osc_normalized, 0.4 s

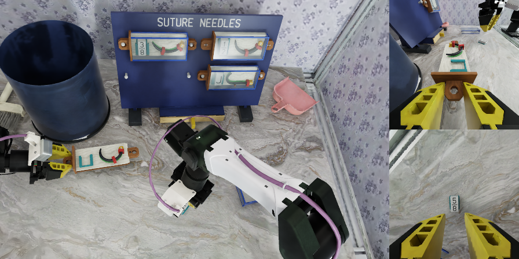R 252 -67 75, -15 13 -98, 63 78 1, 31. L 359 247 56, 17 -92 -35, -98 -18 1, 28. Camera -1 2 841, 51 -11 -85, -4 -99 11

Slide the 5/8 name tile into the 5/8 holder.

[0.017, 0.006, -0.136, 0.007, -0.014, 0.000, 0.15, 0.000, 0.000, 0.000, 0.000, 0.000, 0.000, 0.71]
